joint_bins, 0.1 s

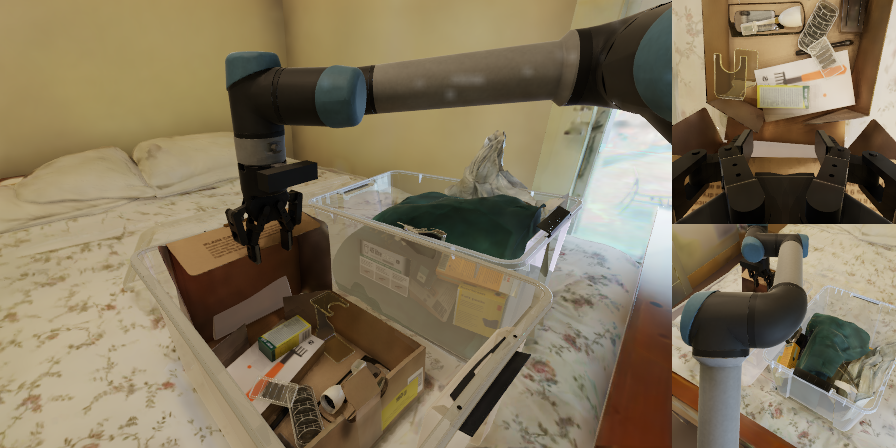R joints -151 -41 47 -96 -90 -154, 639 515 180, 0 1 -100, -7 100 1, 56. Camera 190 766 453, 68 -61 -41, -67 -74 -2

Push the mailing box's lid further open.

129 127 130 127 128 129 167
